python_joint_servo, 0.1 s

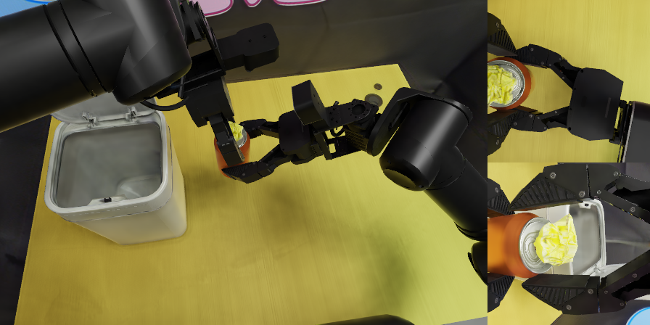R joints -38 -43 28 -125 -45 54 42, 434 21 267, 12 87 -47, 99 -14 0, 66. L joints 52 156 76 -96 73 68 -50, 433 10 319, 2 -22 -98, -100 -8 0, 71. Camera 141 32 788, 46 -7 -88, -14 -99 0
right.servo_j([-0.662, -0.747, 0.491, -2.178, -0.787, 0.949, 0.739])
right.gripper.move(0.066)
left.servo_j([0.905, 2.720, 1.330, -1.681, 1.282, 1.189, -0.864])
left.gripper.move(0.071)

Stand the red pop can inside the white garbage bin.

right.gripper.move(0.055)
left.servo_j([0.905, 2.720, 1.330, -1.681, 1.283, 1.189, -0.864])
left.gripper.move(0.057)
